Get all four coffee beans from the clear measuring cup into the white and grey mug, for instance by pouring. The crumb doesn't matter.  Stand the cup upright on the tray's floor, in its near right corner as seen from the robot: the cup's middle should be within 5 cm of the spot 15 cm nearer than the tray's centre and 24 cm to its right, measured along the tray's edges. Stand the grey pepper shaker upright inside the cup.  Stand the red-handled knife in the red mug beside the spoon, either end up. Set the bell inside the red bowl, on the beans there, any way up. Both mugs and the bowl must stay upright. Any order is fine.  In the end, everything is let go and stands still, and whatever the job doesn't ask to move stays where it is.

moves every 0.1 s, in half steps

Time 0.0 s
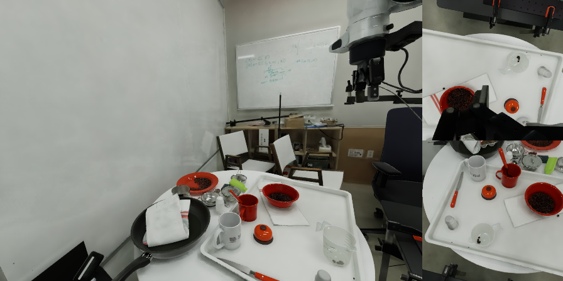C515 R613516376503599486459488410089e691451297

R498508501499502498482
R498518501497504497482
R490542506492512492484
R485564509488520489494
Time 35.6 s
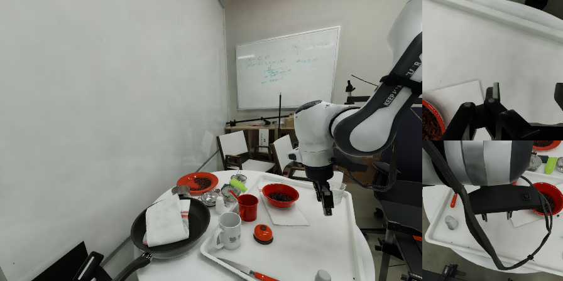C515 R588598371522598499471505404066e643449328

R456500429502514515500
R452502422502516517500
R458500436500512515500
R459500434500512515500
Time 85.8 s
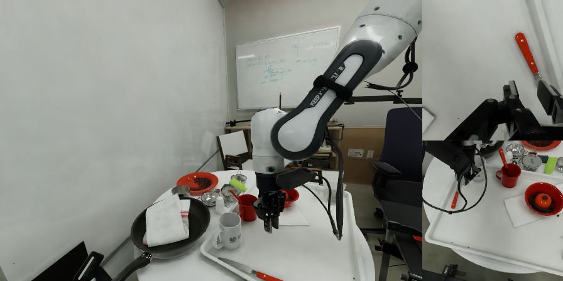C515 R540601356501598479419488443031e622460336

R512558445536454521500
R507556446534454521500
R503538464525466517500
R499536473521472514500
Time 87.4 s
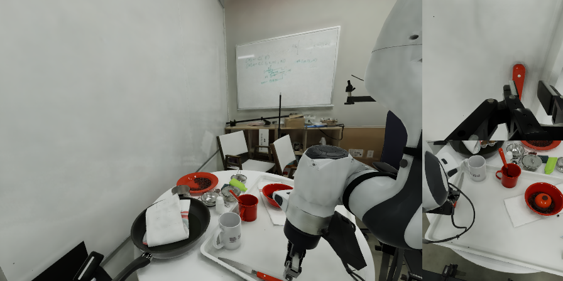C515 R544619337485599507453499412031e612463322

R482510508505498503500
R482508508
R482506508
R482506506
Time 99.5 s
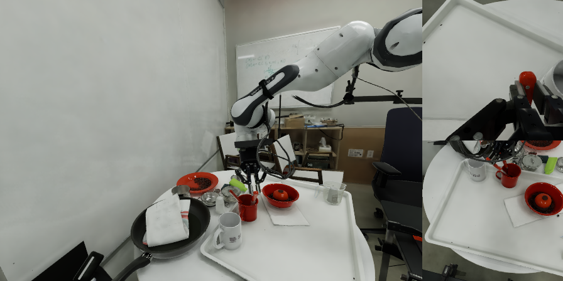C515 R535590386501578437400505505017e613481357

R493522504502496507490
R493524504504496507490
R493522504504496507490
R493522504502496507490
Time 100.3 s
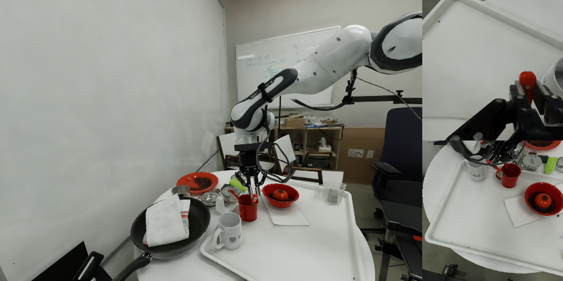C515 R535593386501578437400505505017e612482358

R495510503502496507520
R496508501502496507520
R496506499501498504520
R499502498500500502511
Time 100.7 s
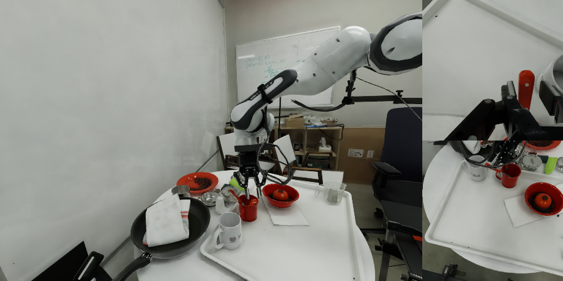C515 R534595387500578438400502503035e612483358

hold
hold
hold
hold
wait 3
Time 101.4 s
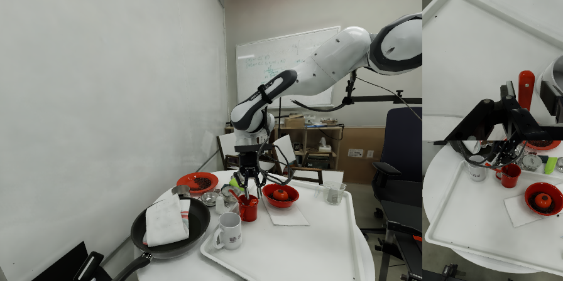C515 R534595386500578438400502503037e612483358

hold
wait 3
R501490502
R500480506
R501452513502500500540
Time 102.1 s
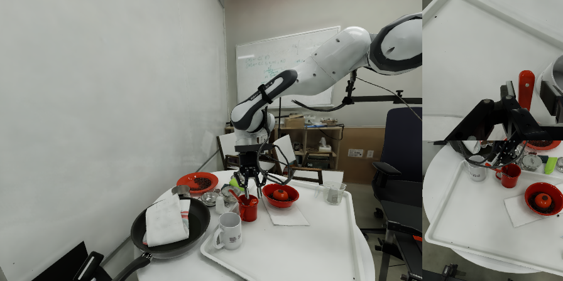C515 R534594387499578438400501503038e612482358

R501424519502500500540
R488390507513500499540
R476366490523498498540
R455384480528498495530
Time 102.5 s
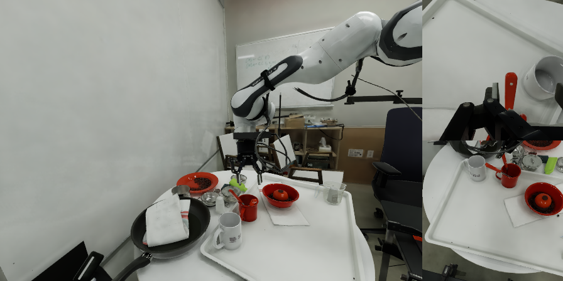C515 R531584389496581441400498504068e615478356

R443412473531498493521
R438448476527500490512
R449478489523502491500
R454492501518502492500
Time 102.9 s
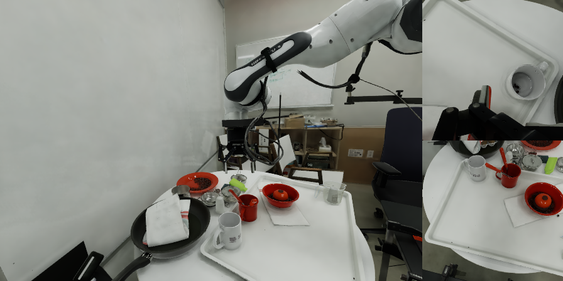C515 R521571384497588452400497502089e614472349

R460496511517502492500
R463496515516502494500
R463498515514502493500
R466502514512502493500
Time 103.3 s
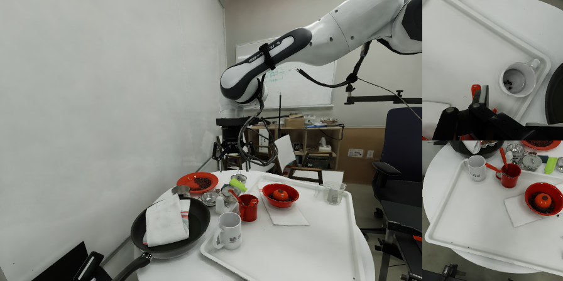C515 R517569383497590456400497502089e613472347

R470504513512502493500
R478506513510502492500
R478506513510502492500
R478504513510502494500
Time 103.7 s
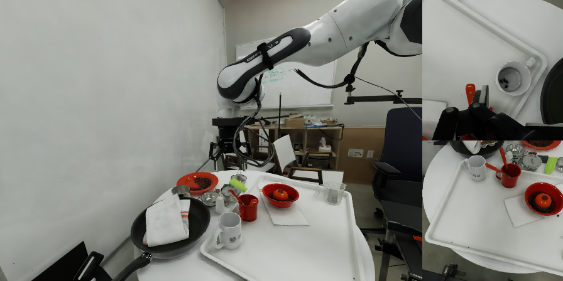C515 R513568383497591458400498502089e611474347

R474504514510502494500
R478504513510502494500
R483506512510502494500
R488508514508502494500
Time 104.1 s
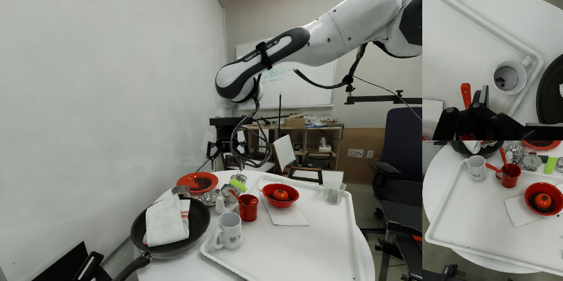C515 R511568383496591460400497503089e610474347

R491508512508502492500
R492508515508502492500
R493506513506502493500
R494506509505500495500
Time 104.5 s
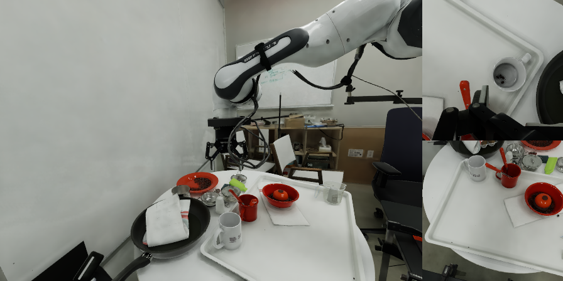C515 R511568384497592461400498503089e610475347

R499504506
R501502504
R504498501
R504496499
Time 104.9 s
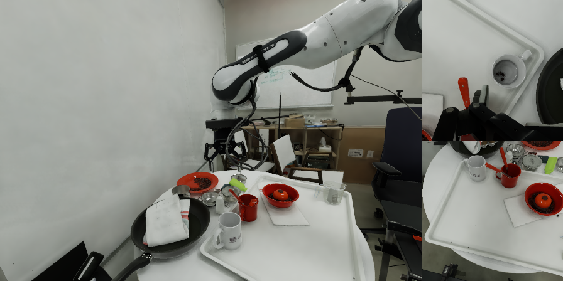C515 R510569385499593463400500503089e608476346

R504496499
R504498499
R502498499
hold
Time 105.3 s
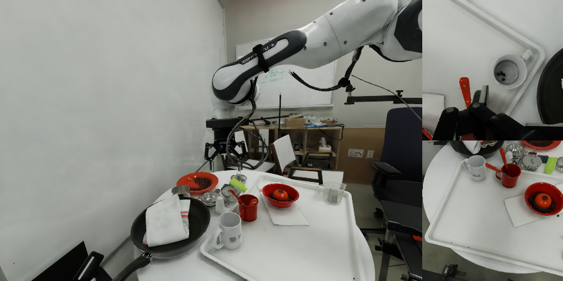C515 R510569385499593463400500503089e608476346

hold
hold
hold
hold
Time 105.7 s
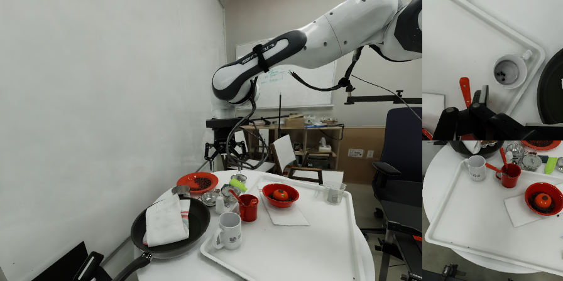C515 R510569385499593463400500503089e608476346

hold
hold
hold
hold
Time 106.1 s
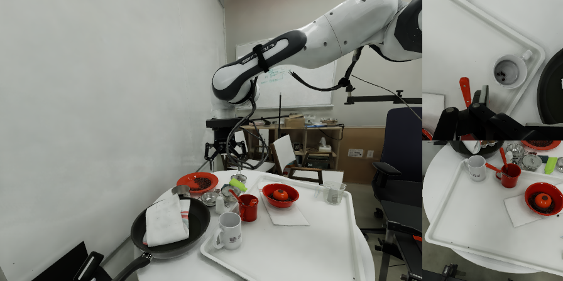C515 R510569385499593463400500503089e608476346

hold
hold
hold
hold
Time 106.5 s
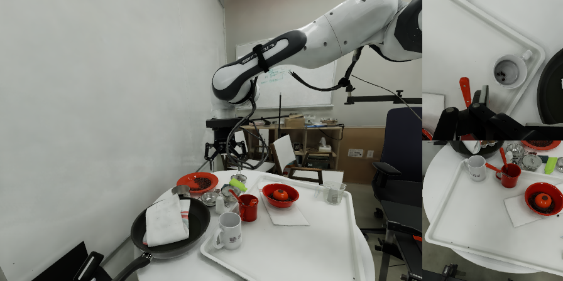C515 R510569385499593463400500503089e608476346

done
